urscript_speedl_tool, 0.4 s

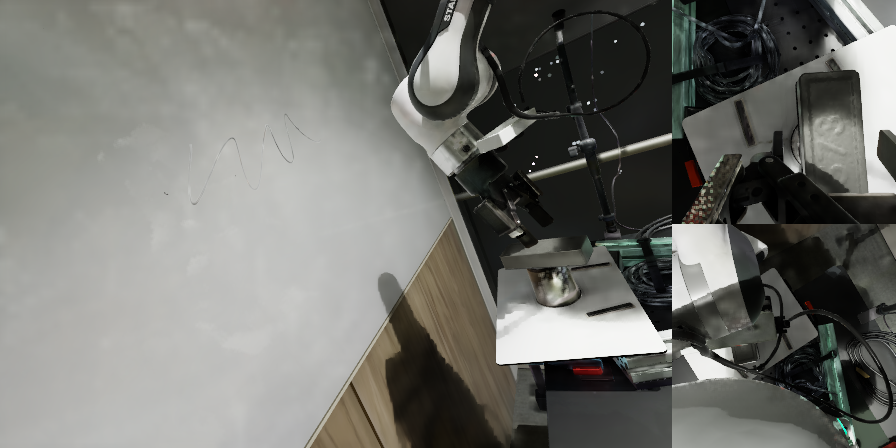R 259 255 533, 28 91 -32, -78 2 -62, 70. Camera 435, -8 18 98, 91 42 0

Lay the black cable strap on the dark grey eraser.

speedl(in_tool([0.035, -0.174, 0.057, -0.38, 0.14, 1.19]), a=5)
rq_move(163)
